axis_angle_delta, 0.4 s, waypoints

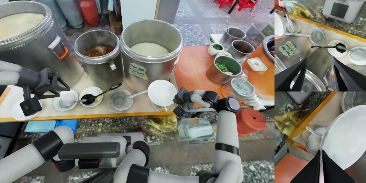R 291 -367 238, 28 34 -90, 56 70 44, 4. L 251 144 423, 12 -40 -91, -23 88 -42, 54. Base. Camera 29 -132 807, 49 -3 -87, -3 -100 2

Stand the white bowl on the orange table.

right position: 1.9 -5.1 0.0; rotation: 0.04 0.00 -1.00 10.5; gripper: 0.0
left position: -0.2 1.0 2.4; rotation: -0.38 0.88 0.28 0.3; gripper: 5.4
base: 0.0 0.1 0.0
